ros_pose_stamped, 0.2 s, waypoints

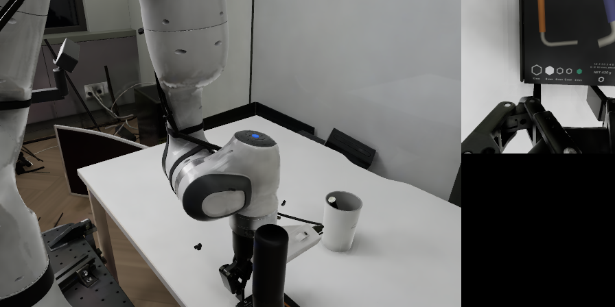R 370 -135 26, 0 -1 -100, -100 2 0, 49. Camera -14 -527 630, 57 68 -47, 77 -64 0
pose: {position: {x: 0.3702, y: -0.1352, z: 0.0265}, orientation: {x: 0.699, y: -0.715, z: 0.003, w: 0.005}}
gripper: {position: 0.0494}

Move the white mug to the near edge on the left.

pose: {position: {x: 0.3708, y: -0.1302, z: 0.0370}, orientation: {x: 0.697, y: -0.717, z: 0.003, w: 0.004}}
gripper: {position: 0.0499}
